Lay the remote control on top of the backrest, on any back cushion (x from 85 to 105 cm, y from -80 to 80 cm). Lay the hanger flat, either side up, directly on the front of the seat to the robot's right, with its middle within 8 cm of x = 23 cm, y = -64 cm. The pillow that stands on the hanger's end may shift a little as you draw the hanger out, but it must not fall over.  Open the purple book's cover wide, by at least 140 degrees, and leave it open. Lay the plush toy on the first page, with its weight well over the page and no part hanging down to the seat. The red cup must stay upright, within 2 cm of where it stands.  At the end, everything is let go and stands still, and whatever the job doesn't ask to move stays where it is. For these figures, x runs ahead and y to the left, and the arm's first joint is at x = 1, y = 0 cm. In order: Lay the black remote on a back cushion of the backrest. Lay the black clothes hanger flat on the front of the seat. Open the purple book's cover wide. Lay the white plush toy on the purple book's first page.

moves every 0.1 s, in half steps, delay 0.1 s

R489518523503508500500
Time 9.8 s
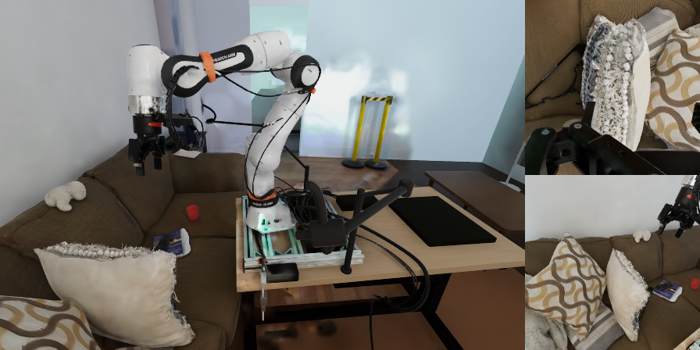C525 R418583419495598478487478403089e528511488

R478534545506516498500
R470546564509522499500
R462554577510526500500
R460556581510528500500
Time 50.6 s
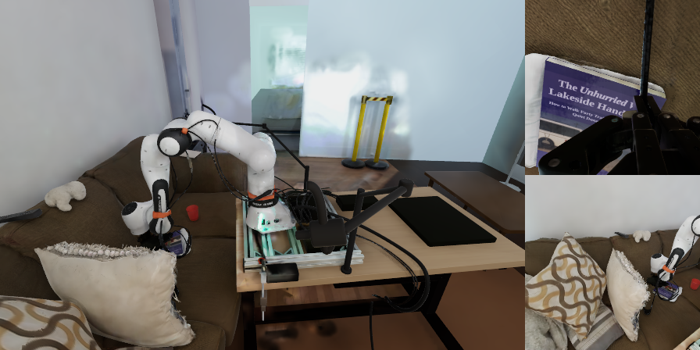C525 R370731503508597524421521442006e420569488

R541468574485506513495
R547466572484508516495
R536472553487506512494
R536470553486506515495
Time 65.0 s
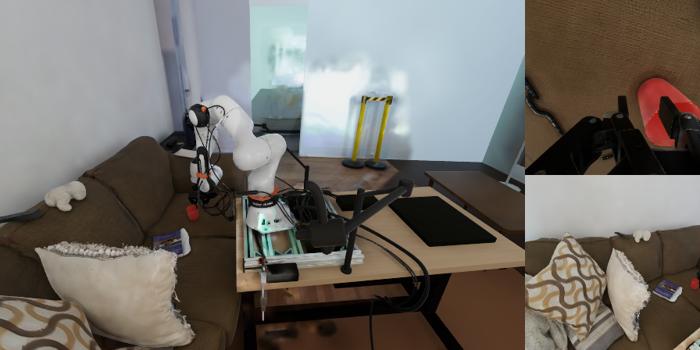C525 R401717583491598519403495477042e440559535

R431500456517494490507
R441502466514496492500
R437508464515494489509
R438516466517494486509
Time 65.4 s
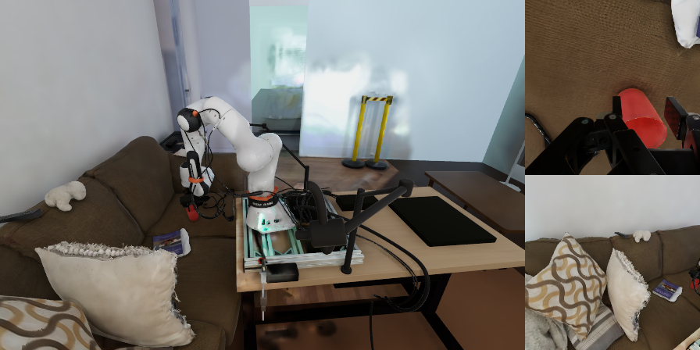C525 R393716574493597524403500474051e432559521

R433522462520494480507
R439522473517494483500
R427526471519494479512
R421530473520492476512
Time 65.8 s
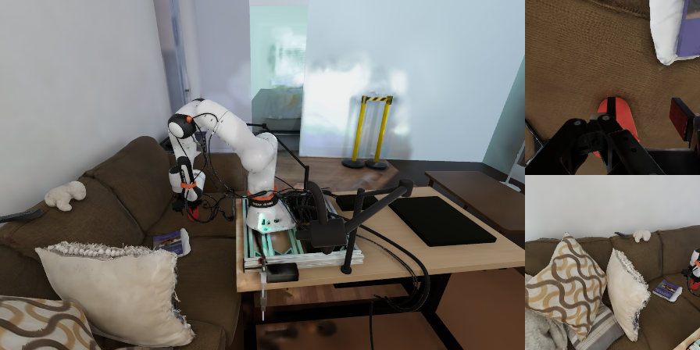C525 R386717566501595531405510471062e426562508

R415532470523492474509
R422528477519492479500e465564417
R419530472521492478512e468572415
R418534468521490475512
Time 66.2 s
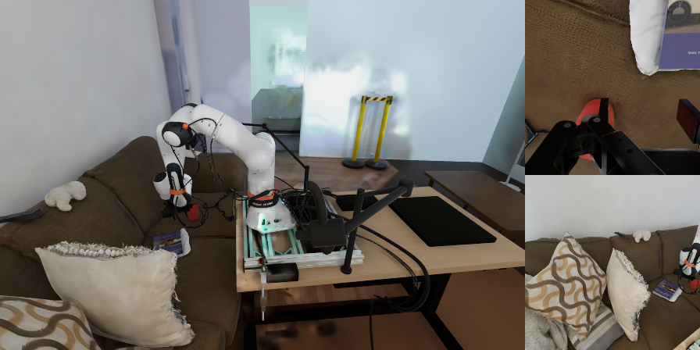C525 R378719559510592538407522470074e422566497

R409536462522488472509
R419532470519490479500
R415538468518492480509
R414544466518492480509
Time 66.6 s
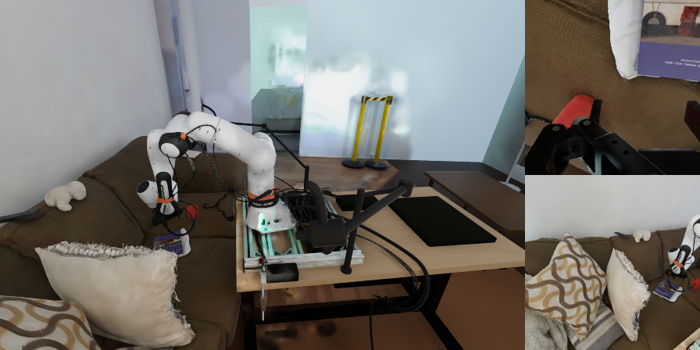C525 R371721554517587546411534468080e420573489

R412546463518494480508
R419546462513494483500
R425552465509496489500
R435554471504498492500
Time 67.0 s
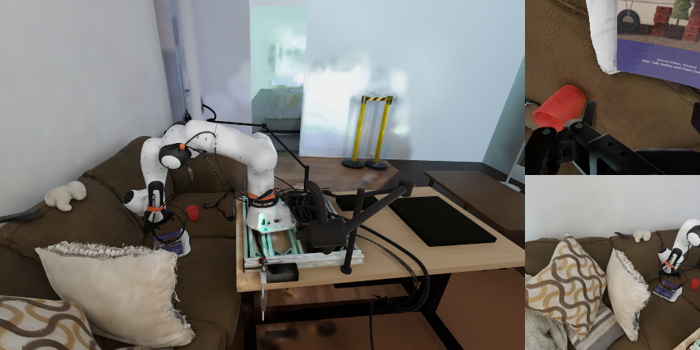C525 R361725549522582553416543469088e418583485

R442554478
R449550477
R455546478
R461542476
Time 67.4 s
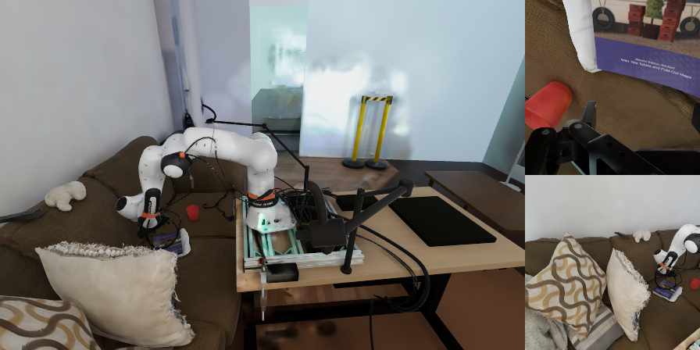C525 R356729549523580555416545469088e418591485

R465538476
R467536475496500495500
R469534473496500495500
R470534472495500496500
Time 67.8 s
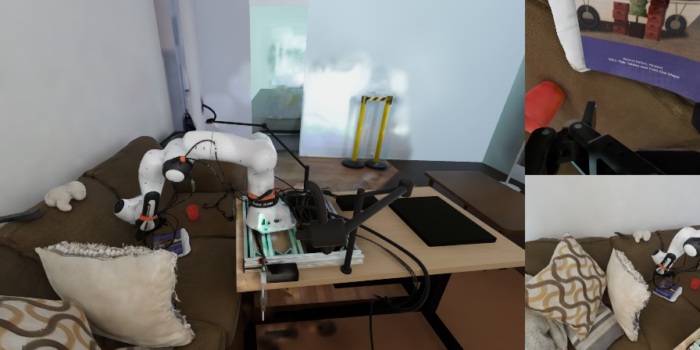C525 R353731548523580556416545470088e418595486

R476532473495500496500
R482528476494500495500
R485524476494500495500
R486522478494500495500
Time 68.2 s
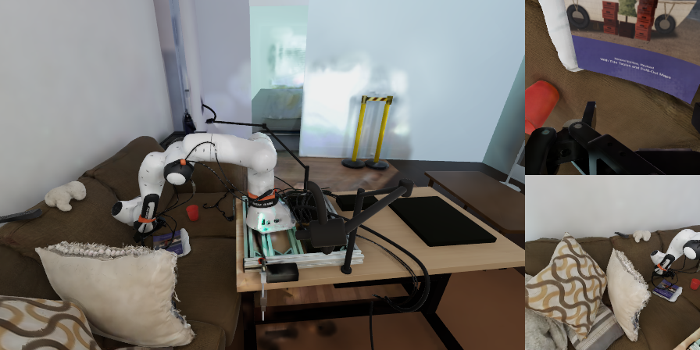C525 R352732548523580556416545470088e419598486

R488520477494500495500
R490520475492500496500
R484516477493498497500
R477506485
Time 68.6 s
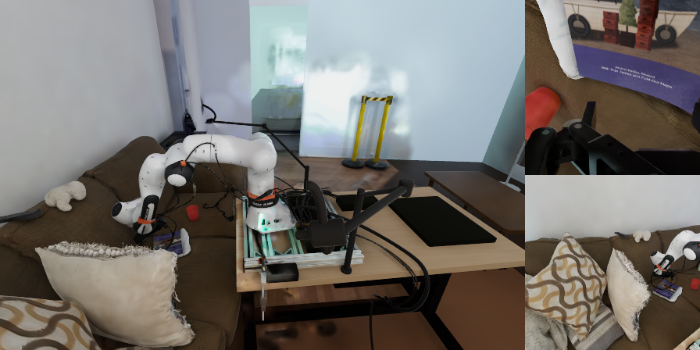C525 R353736546526580554417547470088e419600487

R473496490
R476490495
R486490498
R494494499
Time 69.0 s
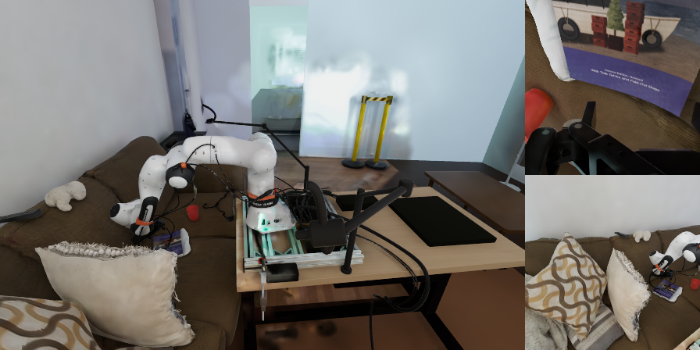C525 R350735545524581554417546468088e419602487

hold
hold
hold
hold
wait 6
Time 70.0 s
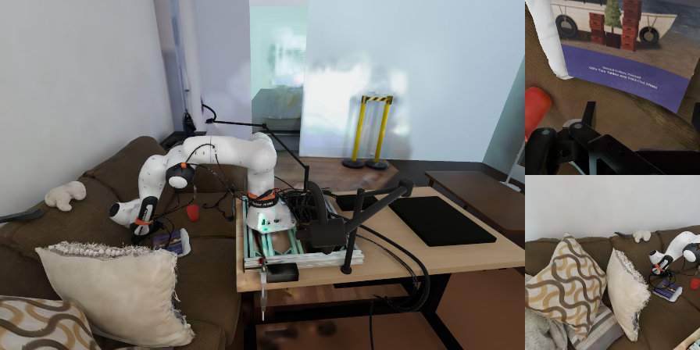C525 R350735545524581553417546468088e419602487

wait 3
R499504498
R497510500
R497512500
R497518500
R497524502
